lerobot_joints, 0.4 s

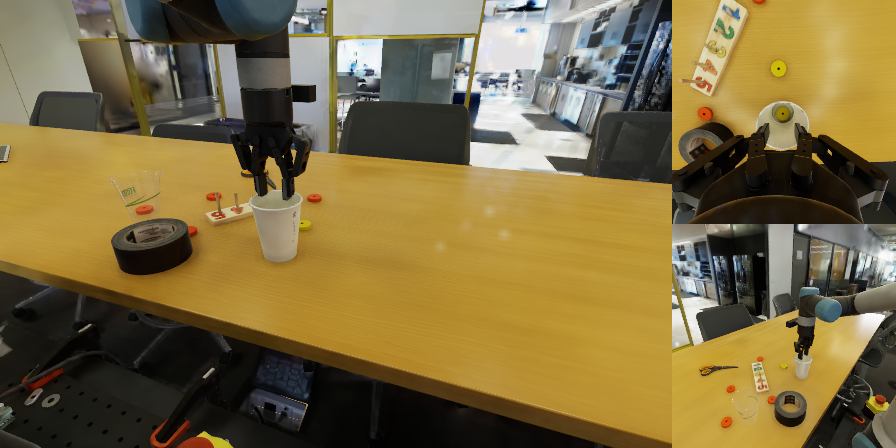R joints -206 -94 117 -113 -90 -27, 448 -67 131, 0 0 -100, 1 -100 0, 40. Camera 0 -362 324, 83 34 -44, 38 -93 0
{"j1.pos": -205.9, "j2.pos": -93.8, "j3.pos": 116.6, "j4.pos": -112.8, "j5.pos": -89.8, "j6.pos": -26.7, "grip.pos": 47}

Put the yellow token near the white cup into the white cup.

{"j1.pos": -203.3, "j2.pos": -90.0, "j3.pos": 107.0, "j4.pos": -106.9, "j5.pos": -89.9, "j6.pos": -18.3, "grip.pos": 56}
